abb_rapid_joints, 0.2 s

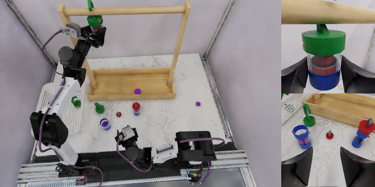R joints 87 97 35 53 66 6, 164 50 137, 92 38 -9, 38 -92 2, 53. L joints -13 105 95 39 17 -13, 529 124 485, 75 -47 47, -56 -83 6, 56. Camera -105 -36 965, 50 -2 -87, -6 -100 -1
T_ROB_R: MoveAbsJ [87.0,97.3,35.1,52.6,65.5,6.3], vmax, fine, tool0;
T_ROB_R: g_MoveTo 53.3;
T_ROB_L: MoveAbsJ [-13.5,104.5,95.3,38.9,16.8,-12.6], vmax, fine, tool0;
T_ROB_L: g_MoveTo 56.0;

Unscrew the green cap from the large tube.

T_ROB_R: g_MoveTo 54.2;
T_ROB_L: MoveAbsJ [-13.5,104.2,97.5,33.5,16.7,-13.0], vmax, fine, tool0;
T_ROB_L: g_MoveTo 15.7;
